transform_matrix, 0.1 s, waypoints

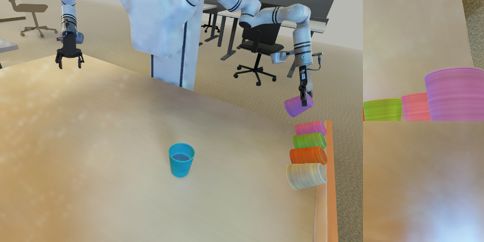R 355 -157 172, 56 56 -62, -71 71 1, 64. L -24 699 137, 28 43 -86, -94 29 -17, 59. Camera 852 616 513, -73 -37 -58, -50 86 8
right matrix: -0.439 -0.707 0.555 0.355 -0.432 0.707 0.560 -0.157 -0.788 0.006 -0.615 0.172; gripper: 0.064
left matrix: -0.174 -0.944 0.281 -0.024 -0.857 0.286 0.430 0.699 -0.486 -0.166 -0.858 0.137; gripper: 0.059

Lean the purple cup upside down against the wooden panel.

right matrix: -0.443 -0.704 0.555 0.355 -0.428 0.710 0.559 -0.157 -0.788 0.010 -0.616 0.172
left matrix: -0.088 -0.981 0.175 -0.053 -0.900 0.154 0.408 0.729 -0.427 -0.121 -0.896 0.117; gripper: 0.049
